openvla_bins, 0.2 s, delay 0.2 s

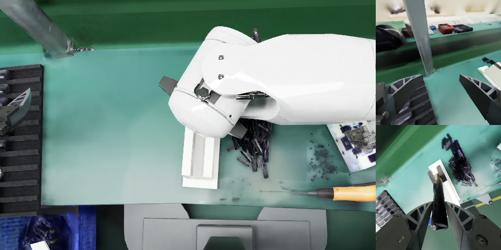R 13 -11 650, -6 11 99, 84 54 -1, 26. L -340 -73 710, 40 -61 68, 91 38 -20, 90. Camera 865, -10 -21 -97

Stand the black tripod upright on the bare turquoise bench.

127 132 106 128 128 127 0 144 126 114 139 142 156 55
